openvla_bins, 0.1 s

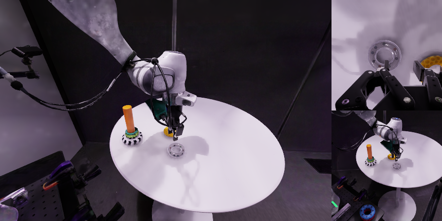R 32 113 582, 1 89 46, -40 -42 81, 46. Camera 454, -1 -88 -48

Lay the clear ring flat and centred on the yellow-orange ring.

128 130 129 128 128 128 141
